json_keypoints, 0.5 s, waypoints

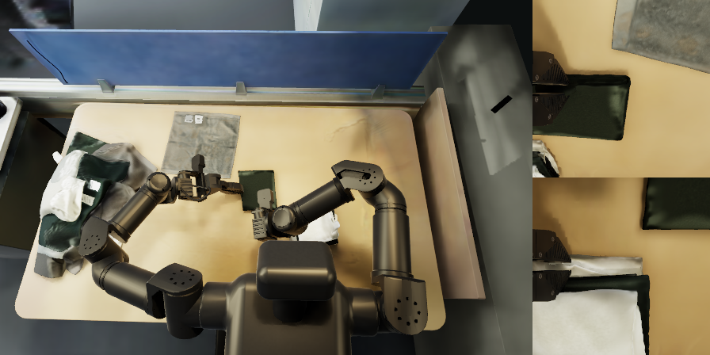R 247 -40 39, 5 -39 -92, 12 -91 39, 9. L 416 162 37, 11 -66 -74, 12 -73 67, 9. Camera 25 49 1200, 36 1 -93, 2 -100 0
{"right": {"points": [241.4, 7.1, 149.1, 245.3, -26.4, 33.0, 248.7, -53.0, 44.5]}, "left": {"points": [401.8, 242.0, 125.9, 417.3, 151.6, 47.1, 413.9, 172.8, 27.5]}}

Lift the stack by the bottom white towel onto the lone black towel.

{"right": {"points": [242.8, 3.0, 168.6, 247.2, -33.2, 53.9, 249.5, -51.6, 61.5]}, "left": {"points": [341.0, 253.4, 116.3, 355.8, 160.7, 40.9, 353.6, 174.3, 26.4]}}
